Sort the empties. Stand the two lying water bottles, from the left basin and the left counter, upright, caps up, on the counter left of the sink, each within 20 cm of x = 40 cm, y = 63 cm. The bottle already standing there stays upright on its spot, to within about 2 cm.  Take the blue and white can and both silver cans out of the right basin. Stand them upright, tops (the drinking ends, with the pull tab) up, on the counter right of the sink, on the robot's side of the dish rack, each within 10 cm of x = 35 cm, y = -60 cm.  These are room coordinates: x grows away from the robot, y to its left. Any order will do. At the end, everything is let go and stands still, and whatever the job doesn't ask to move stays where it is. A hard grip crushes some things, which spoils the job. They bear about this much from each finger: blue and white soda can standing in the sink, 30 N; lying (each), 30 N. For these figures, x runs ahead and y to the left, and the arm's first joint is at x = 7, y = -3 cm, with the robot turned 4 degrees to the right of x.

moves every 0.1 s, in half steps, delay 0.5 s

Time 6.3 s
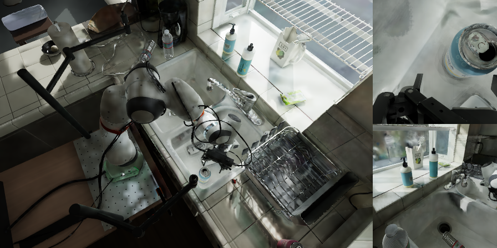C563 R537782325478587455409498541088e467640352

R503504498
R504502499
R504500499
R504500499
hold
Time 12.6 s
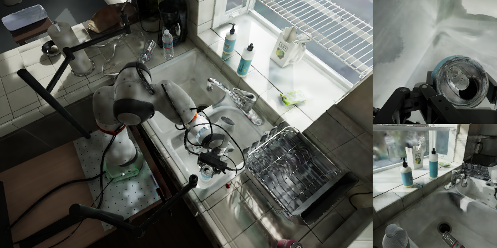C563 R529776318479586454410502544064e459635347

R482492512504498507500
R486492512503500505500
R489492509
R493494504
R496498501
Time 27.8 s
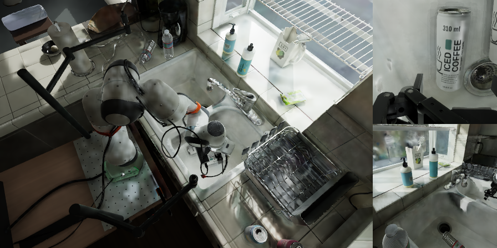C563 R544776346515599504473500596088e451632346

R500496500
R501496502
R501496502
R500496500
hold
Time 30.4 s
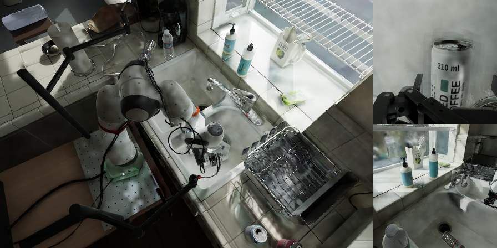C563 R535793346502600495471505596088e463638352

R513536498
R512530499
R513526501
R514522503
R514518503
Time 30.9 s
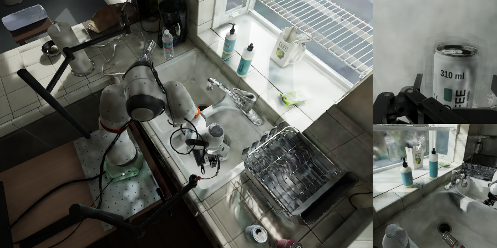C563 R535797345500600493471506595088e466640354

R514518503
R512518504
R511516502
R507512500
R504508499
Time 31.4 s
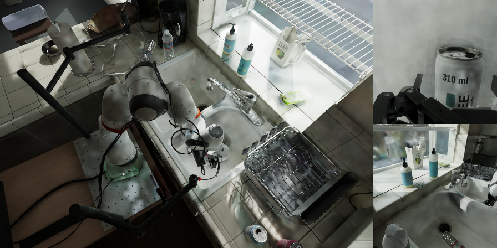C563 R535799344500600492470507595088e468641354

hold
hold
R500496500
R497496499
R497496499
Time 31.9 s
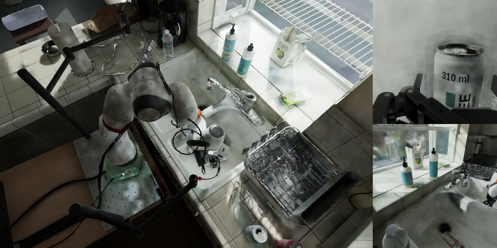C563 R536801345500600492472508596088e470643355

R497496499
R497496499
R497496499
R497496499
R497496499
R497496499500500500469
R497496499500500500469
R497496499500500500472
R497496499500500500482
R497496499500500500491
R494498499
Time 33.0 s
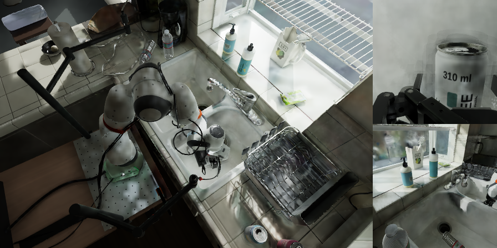C563 R537801345500600492472508596086e471643355

R494498499
hold
hold
hold
hold
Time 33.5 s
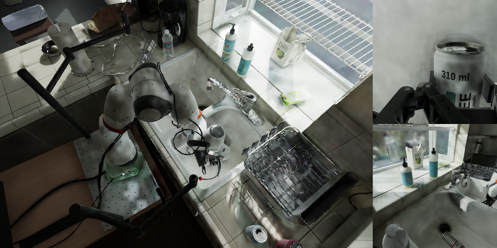C563 R537801345501600492472508596057e471643355

hold
R502490499
R502478499
R502458499500496500500
R499442498499496503500
R495432496499492506500
R494426494497490507500
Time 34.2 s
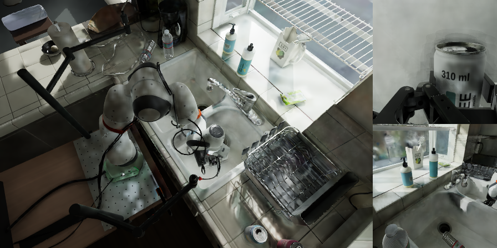C563 R536801345500600492472508596057e470642355

R492446498499492506500
R491468504501494504500
R491488508
R491500508
R494502506
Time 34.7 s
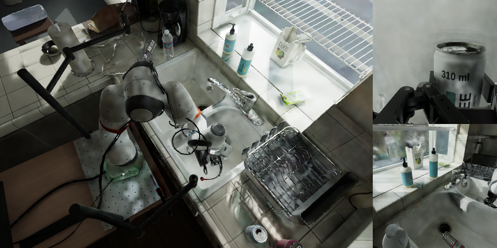C563 R538793343501600491469509595057e465639353

R497502507
R499502506
hold
hold
R503500498
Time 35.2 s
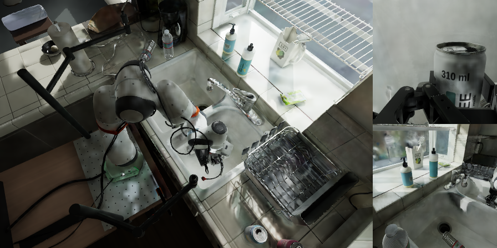C563 R537788342500600491467508594057e460636350

R504500499
R504500499
R506500501
R504500502
hold
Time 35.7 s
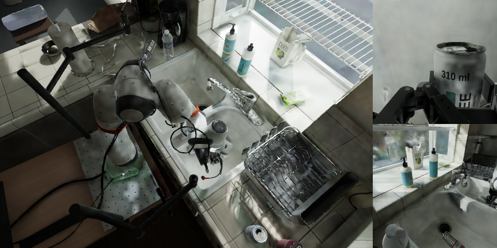C563 R536788343499600491466508594057e460636351

hold
hold
hold
R500486493498496501500
R499468484498490504500
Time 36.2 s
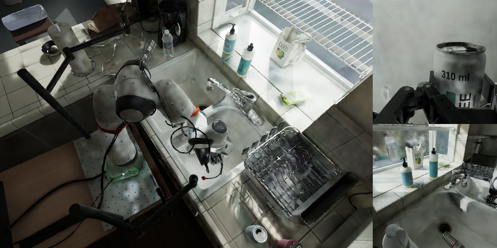C563 R537787343499600491466508593057e460636350

R498444468494480509500
R496420455491470511500
R493396442484464513500
R490382435478460514500
R487376434471460514500
R489376437467460515500
R492378438461462514500
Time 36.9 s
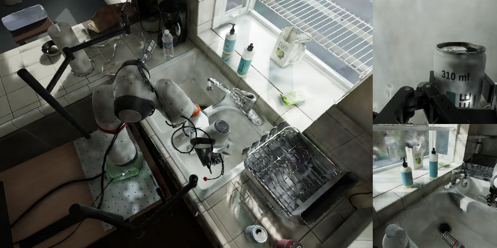C563 R537785340496599489460508591057e458635349

R495382436460464512500
R499382431457464512500
R503384426458464513500
R508382418458462513500
R510380411460460512500
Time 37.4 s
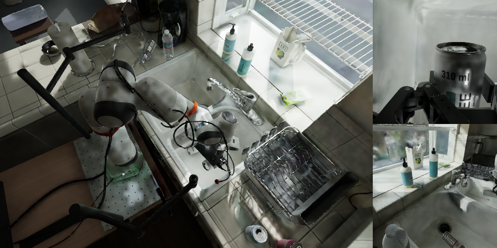C563 R535764328489595472438516577057e447630343

R515384408460460512500
R516388405460460512500
R520402405458462513500
R524414407457464514500
R528430412457466514500
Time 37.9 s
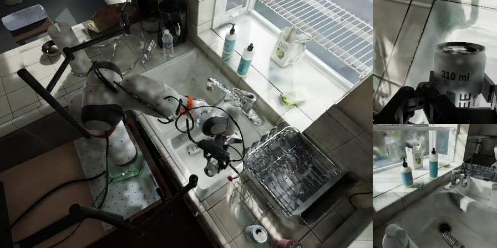C563 R535741312489582443419525553057e439628339

R531440417454466514500
R535454419454466514500
R534466422452468515500
R536480425451468516500
R538488427452470518500
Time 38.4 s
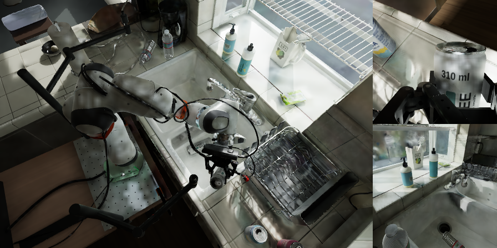C563 R538725295495565424408527529057e434628337

R541498429452470518500
R544502429452470518500
R544510429453470517500
R543518431454470514500
R539530440460472512500
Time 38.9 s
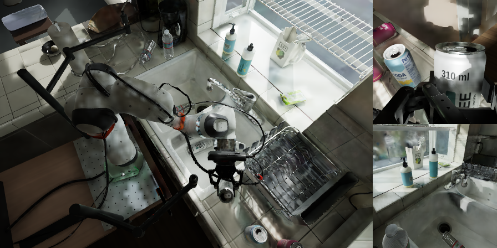C563 R543715279505540409403522504057e436628338

R534540451466474511500
R526540471478480507500
R520546487488484503500
R517548496493488500500
R513546498496490501500
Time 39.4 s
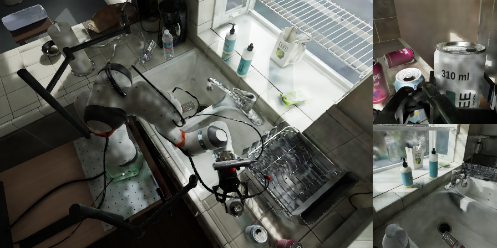C563 R550712264517511402402508484057e445630340

R512540499497490499500
R512538499499492498500
R510536501501492497500
R510534501502492496500
R510534501503492498500
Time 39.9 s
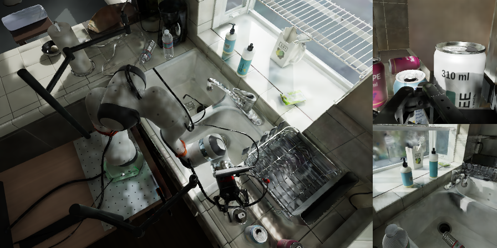C563 R553717258524499403403500476057e454633342

R511536502503492498500
R513536501503492498500
R513532501503492498500
R513528501503492498500
R511524502503492498500
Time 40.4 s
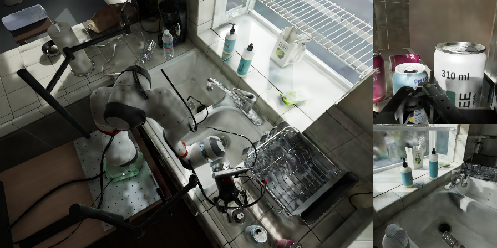C563 R553721258525498403403499475057e458634343

R511522502503492498500
R508520502503494498500
R507518503504496499500
R504512502
R502504503
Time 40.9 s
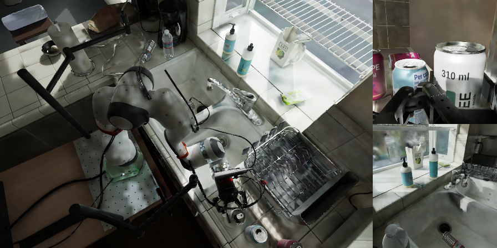C563 R553723258525497403403499475057e460635343

hold
hold
hold
hold
hold
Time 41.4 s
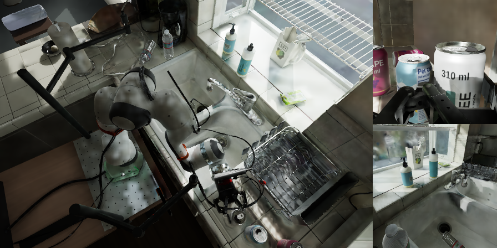C563 R554726258528498404404500472057e461636343

R498498501500500500531
R498498501500500500531
R498498501500500500528
R498498501500500500519
R498498501500500500510
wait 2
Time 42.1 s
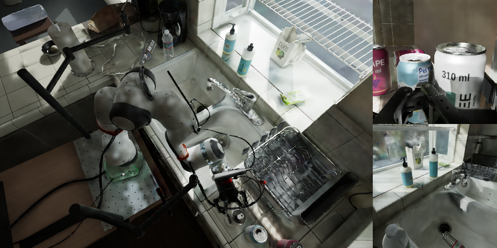C563 R555726258528498404404500472069e461636343

hold
hold
hold
hold
hold
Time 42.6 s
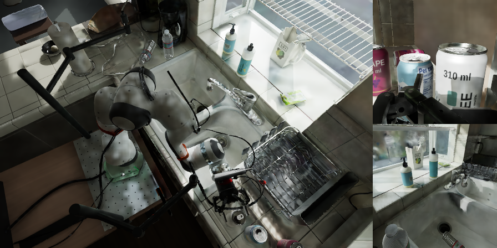C563 R555725258528498404404500472088e460635344

hold
R492498517503502501500
R487496535
R478500561512508497500
R465502581518516495500
R467500570515514497500
R465506574519518497500
R460516573527524497500
R464514558524522496500
R468518564527524494500
R469524569532528493500
R469532576538532492500
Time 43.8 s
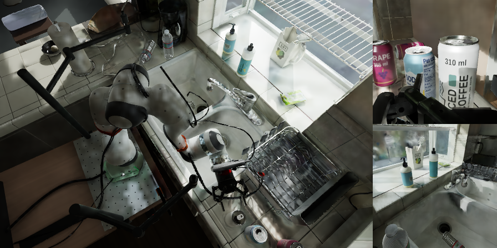C563 R553726269525506403403506476088e456634344

R472534581542532491500
R475538582542532491500
R477540580545532492500
R479542579545532492500
R479544579547532490500
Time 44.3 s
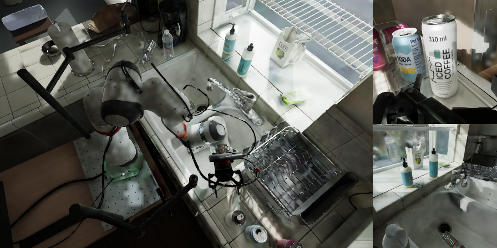C563 R547731281512524404401514491088e452632345

R480544581544532490500
R478544582544532490500
R477546585544532490500
R478546589544534490500
R478548589542534491500
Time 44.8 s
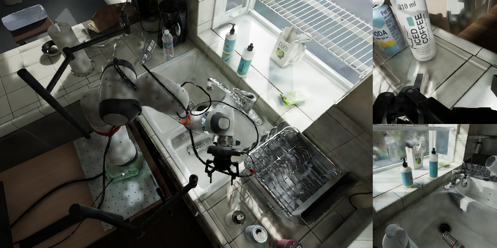C563 R541738296496549413403521516088e450631346

R477548592542536491500
R478550589542536491500
R478550589542538491500
R476550586542540491500
R474550583542540491500
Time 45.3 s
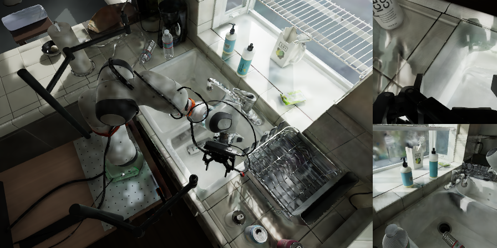C563 R537746310485572433411519540088e448630345

R471550582542540491500
R470550580540540492500
R468550582540542492500
R468550582542542491500
R468550582542542491500
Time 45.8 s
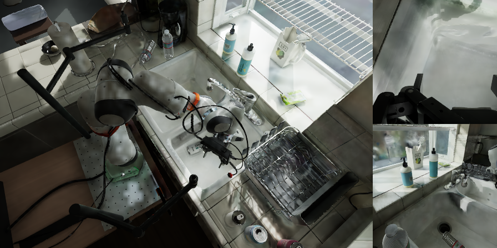C563 R534754327479589459422510562088e447630345

R467548577540538492500
R473536554530528494500
R476534547526524495500
R480530542524520496500
R481530544524520496500
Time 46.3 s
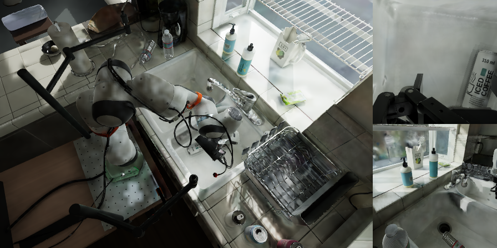C563 R530764345479597492441494581088e446630344

R484526537519516497500
R485526532513512498500
R487524528512510499500
R489524527510508501500
R490524524508508502500
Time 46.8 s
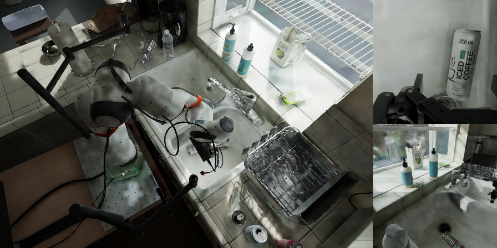C563 R527770353483598510453483586088e445630343

R491526523507506500500
R493528522507506500500
R494528521506506501500
R496524515504504502500
R496522512
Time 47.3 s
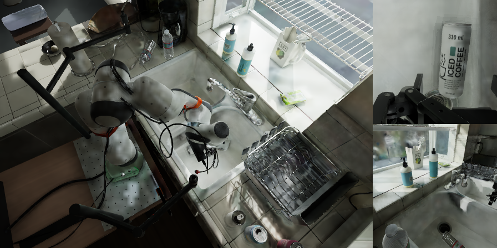C563 R525773358487597520458477588088e445630344

R499520510
R499518510
R498518508
R498518508
R499516506
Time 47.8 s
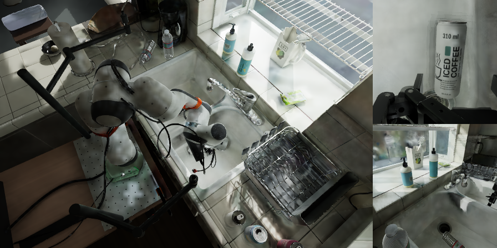C563 R524774360488597522460475588088e445630344

R501512502
R503506501
R506500498
R506496498
R506494498
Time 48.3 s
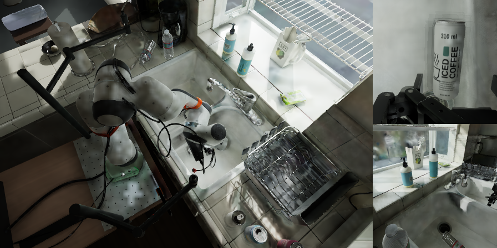C563 R523776361488596523460474588088e446630344

R502496499
hold
hold
hold
hold
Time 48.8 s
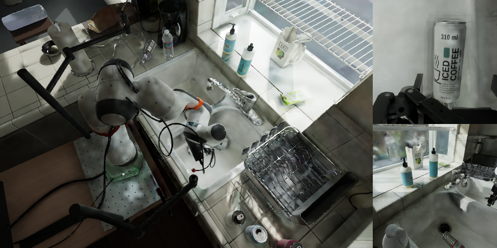C563 R524777361487597523461474588088e448631345

hold
hold
hold
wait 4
R499514503
R497530507
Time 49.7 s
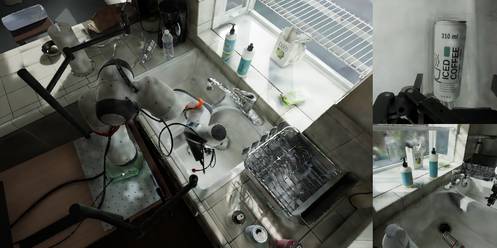C563 R524777361487596523461474588088e448631345

R496558515
R495582518
R497576514
R499578513
R502570513
R506562513
R508550509
R509544506
